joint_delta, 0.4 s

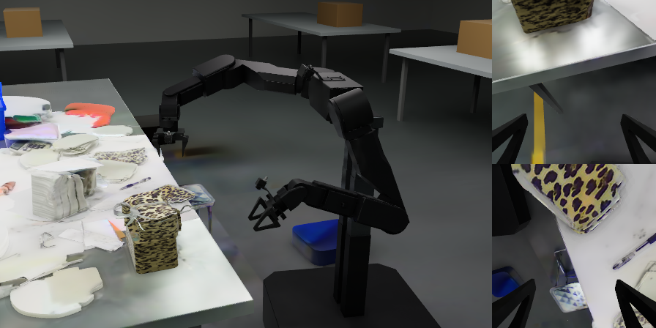R joints -94 26 114 -55 -82 54 61, 671 -197 133, 2 0 -100, 99 -10 2, 84. L joints -20 -10 6 130 5 -1 -54, 427 266 52, 82 7 -56, 0 -99 -12, 99. Torso joints 120. Base. Camera 679 1778 803, -14 -93 -34, -99 15 0

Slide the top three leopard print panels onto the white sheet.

R554454495585564524438481 B500500499
